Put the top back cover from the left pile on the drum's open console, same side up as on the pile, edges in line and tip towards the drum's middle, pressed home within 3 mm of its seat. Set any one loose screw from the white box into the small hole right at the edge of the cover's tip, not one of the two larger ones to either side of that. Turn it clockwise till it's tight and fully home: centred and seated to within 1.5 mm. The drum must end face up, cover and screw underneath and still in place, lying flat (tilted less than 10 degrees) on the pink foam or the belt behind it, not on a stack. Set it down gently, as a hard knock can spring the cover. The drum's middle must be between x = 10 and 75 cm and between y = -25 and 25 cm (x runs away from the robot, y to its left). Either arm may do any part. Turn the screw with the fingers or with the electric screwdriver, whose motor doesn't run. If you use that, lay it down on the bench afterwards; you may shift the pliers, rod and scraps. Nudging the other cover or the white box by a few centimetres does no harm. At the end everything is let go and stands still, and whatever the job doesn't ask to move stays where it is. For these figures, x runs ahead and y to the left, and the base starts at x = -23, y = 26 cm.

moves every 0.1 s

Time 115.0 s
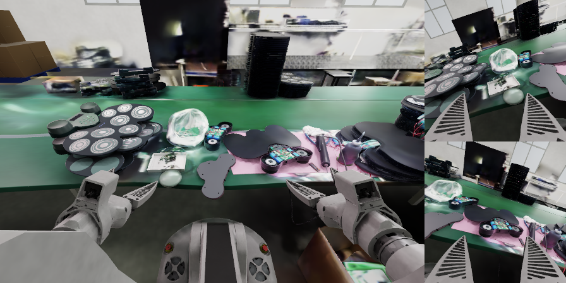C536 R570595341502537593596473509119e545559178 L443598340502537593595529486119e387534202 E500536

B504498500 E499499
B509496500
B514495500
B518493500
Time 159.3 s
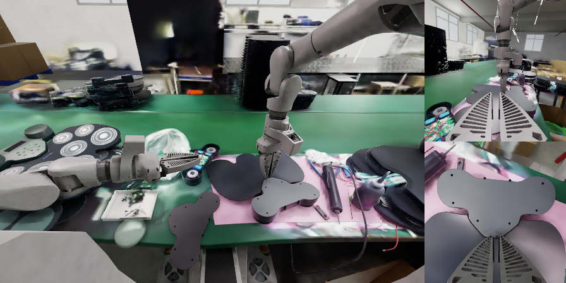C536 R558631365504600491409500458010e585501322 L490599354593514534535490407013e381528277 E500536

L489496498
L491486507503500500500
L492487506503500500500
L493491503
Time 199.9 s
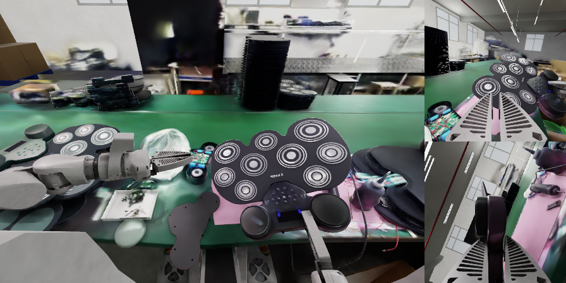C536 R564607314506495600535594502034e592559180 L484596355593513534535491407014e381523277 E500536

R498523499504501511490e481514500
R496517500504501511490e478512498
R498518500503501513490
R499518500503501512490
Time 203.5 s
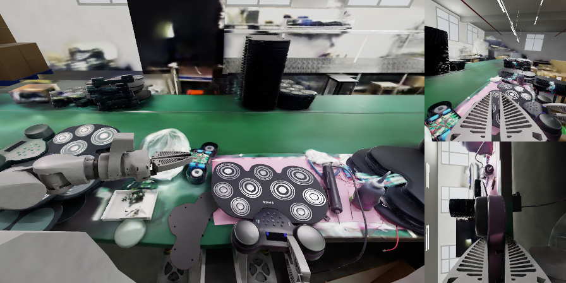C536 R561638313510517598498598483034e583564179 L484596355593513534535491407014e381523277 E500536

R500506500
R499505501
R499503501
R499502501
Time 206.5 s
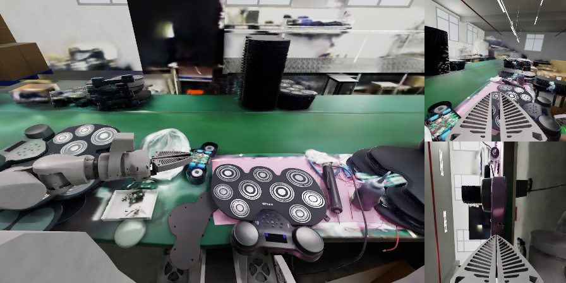C536 R549637303496504600499600496000e582565179 L484596355593513534535491407014e381523277 E500536

R500501498
R500500498
hold
R501500503
R501500508
R501500511
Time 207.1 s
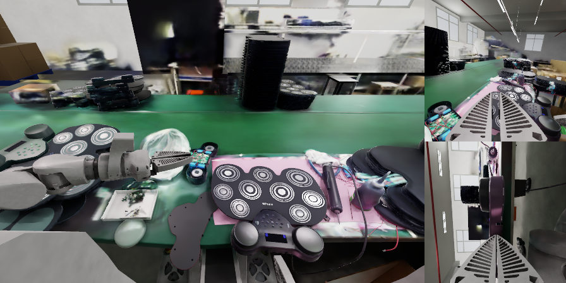C536 R549638304496505600499600495000e581565179 L484596355593513534535491407014e381523277 E500536

R502498514
R502498514
R501498514
R501498515
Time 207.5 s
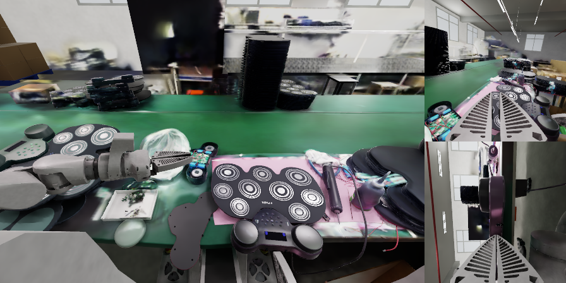C536 R550638306496505600499600495000e581566180 L484596355593513534535491407014e381523277 E500536

R500500500 B500500500
R500500500500500500500
R500504498
R499501501
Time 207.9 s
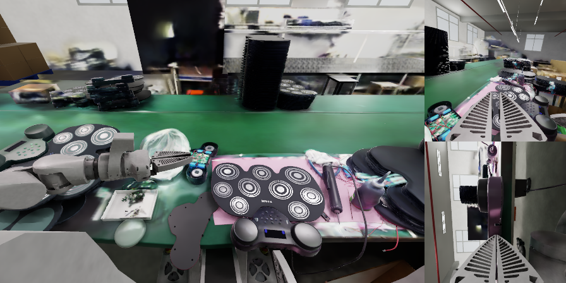C536 R550639307496505600499600495000e582566180 L484596355593513534535491407014e381523277 E500536

hold
hold
R500500502
R500500504
R500499506
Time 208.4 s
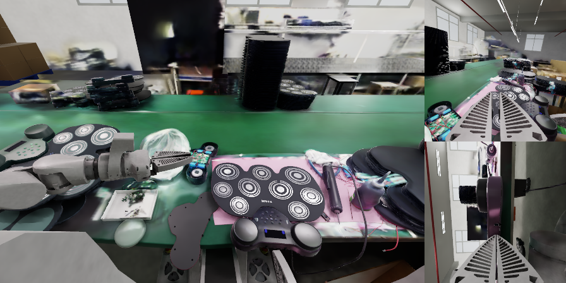C536 R550639307496506600499600494000e582567180 L484596355593513534535491407014e381523277 E500536

R500498507
R501498507
R501498508
R501498509
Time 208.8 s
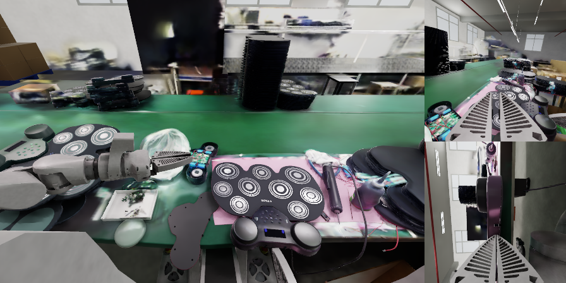C536 R550639309496506600498600494000e582567181 L484596355593513534535491407014e381523277 E500536

R501498509
R501498509
R502498509
R502497509
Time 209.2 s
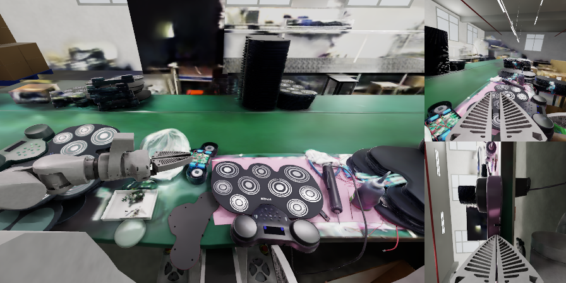C536 R550639311496506600498600494000e582568181 L484596355593513534535491407014e381523277 E500536

R502497509
R502497509
R502497509
R501497509
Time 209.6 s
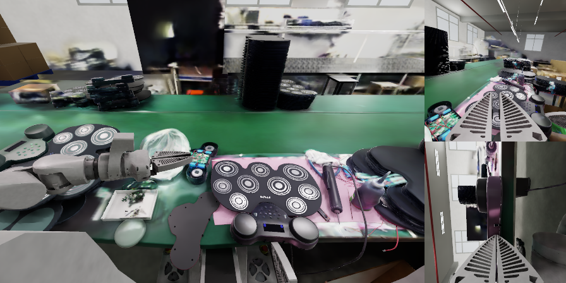C536 R550639313496506600498600494000e582569182 L484596355593513534535491407014e381523277 E500536

R501497509
R501497509
R502497508
R502497509
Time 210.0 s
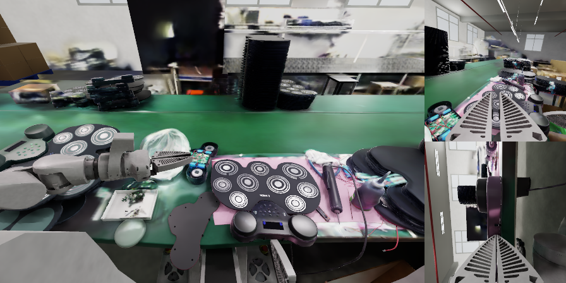C536 R550639314496506600498600494000e583569183 L484596355593513534535491407014e381523277 E500536

R501497509
R501497509
R501497509
R501497509
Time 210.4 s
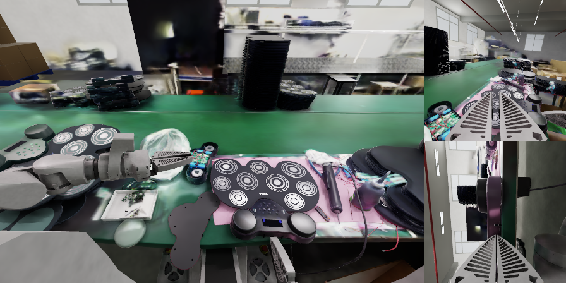C536 R550639316496506600498600494000e583570183 L484596355593513534535491407014e381523277 E500536

R501497509
R502497509
R502497509
R500495500
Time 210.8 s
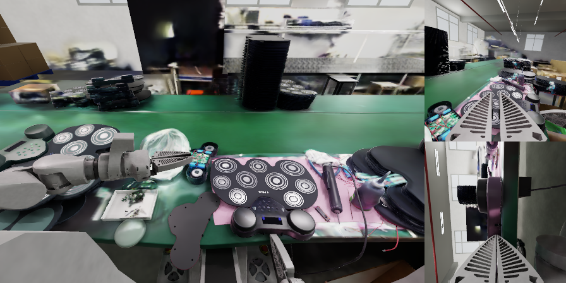C536 R551638318496506600498600494000e583571184 L484596355593513534535491407014e381523277 E500536

R499494492
R499495488
R499497488e495492492
R498497490e494493493
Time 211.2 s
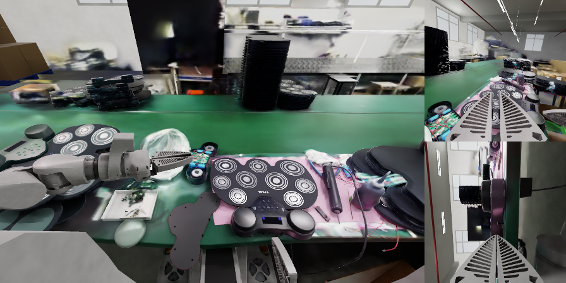C536 R551637314496505600499600495000e582568182 L484596355593513534535491407014e381523277 E500536

R498498492
R499498494
R499498494
R499498494
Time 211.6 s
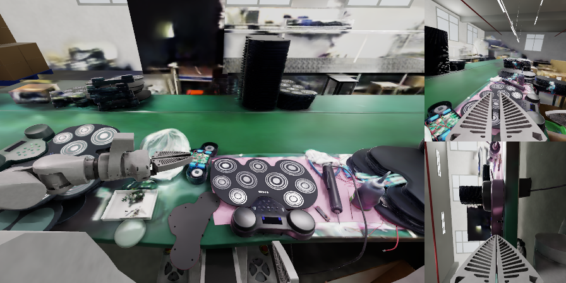C536 R550636312496505600498600494000e582567180 L484596355593513534535491407014e381523277 E500536

R499498495
R499498496
R499499498
hold
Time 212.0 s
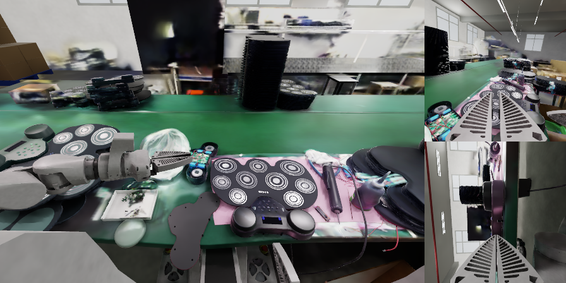C536 R550636311496506600498600494000e582566180 L484596355593513534535491407014e381523277 E500536

hold
hold
hold
hold
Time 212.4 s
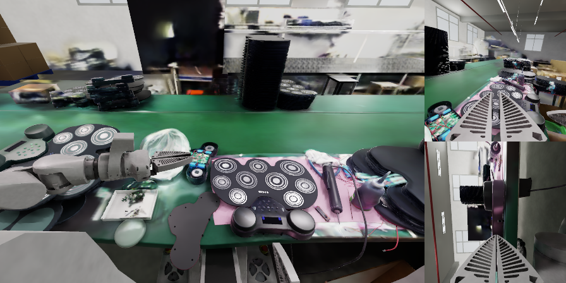C536 R550636311496505600499600495000e582566180 L484596355593513534535491407014e381523277 E500536

hold
hold
hold
hold
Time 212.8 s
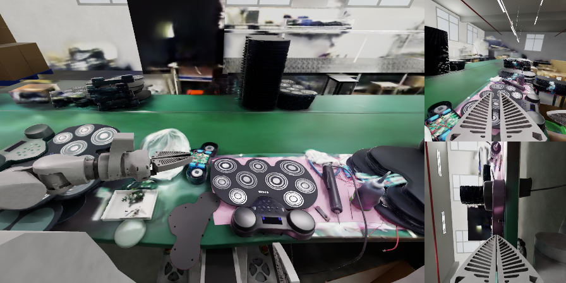C536 R550636311496505600499600495000e582566180 L484596355593513534535491407014e381523277 E500536

hold
hold
hold
hold
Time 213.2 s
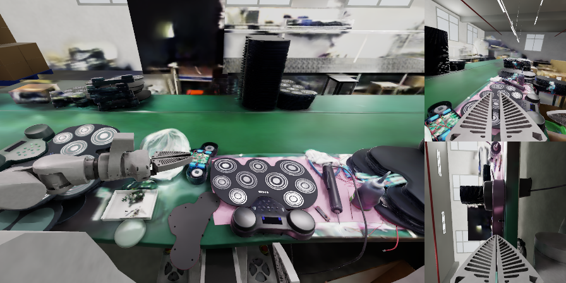C536 R550636311496505600499600495000e582566180 L484596355593513534535491407014e381523277 E500536

done
